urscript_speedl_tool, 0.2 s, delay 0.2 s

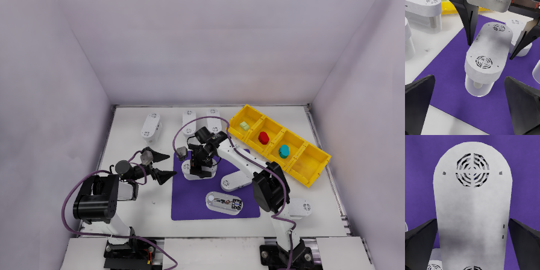R -21 911 421, -50 87 -4, -9 0 100, 86. L -150 864 413, 91 -1 42, 41 -11 -90, 86. Camera 989, -1 84 55, 100 1 0

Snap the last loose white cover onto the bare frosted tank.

speedl(in_tool([0.035, -0.006, -0.064, 0.01, -0.01, 0.01]), a=5) # right
rq_move(21) # right
speedl(in_tool([0.000, 0.000, 0.000, 0.00, 0.00, 0.00]), a=5) # left
rq_move(21) # left
